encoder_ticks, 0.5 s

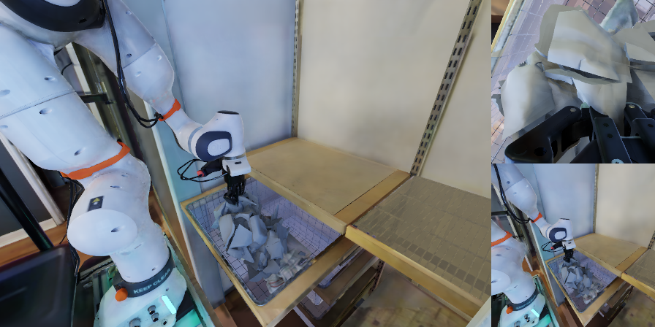R joints -19 -16 38 -166 19 150 63, 327 83 -51, -3 -1 -100, 89 46 -3, 13. Camera 11 -432 428, 52 72 -45, 79 -61 -7
1837,1866,2476,164,2262,3756,2767,13

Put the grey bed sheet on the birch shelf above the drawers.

1846,1814,2469,188,2281,3680,2784,0
